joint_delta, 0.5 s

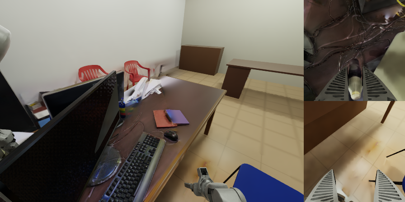R joints -67 -1 0 -102 0 -54 -1, 448 -245 -173, 52 -3 -85, -1 -100 3, 119. L joints -69 15 -125 -82 13 -27 48, 383 641 168, 9 5 -99, -39 92 1, 41. Base. Camera 46 27 670, 86 0 -50, 0 -100 0

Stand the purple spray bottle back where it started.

L626618321746495486406494 B500500500
